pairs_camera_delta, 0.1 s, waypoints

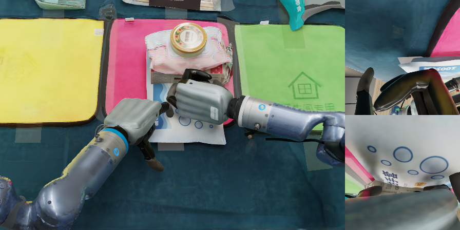R 49 -64 859, -2 -31 95, -100 5 0, 74, tips -12 81 132, -20 143 144, -28 81 97, -43 83 85, -57 80 72. L -19 52 806, 66 47 59, 14 -84 52, 103, tips 14 64 142, 19 156 142, 37 81 103, 46 81 82, 59 86 68. Camera 755, 2 -48 -88

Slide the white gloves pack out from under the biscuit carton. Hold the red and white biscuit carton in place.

R: position x=+0 y=-2 z=+1 rotation rx=-0.1 ry=+0.2 rz=+0.3 grip=+1 | L: position x=-4 y=+18 z=+7 rotation rx=+0.1 ry=+0.0 rz=+0.1
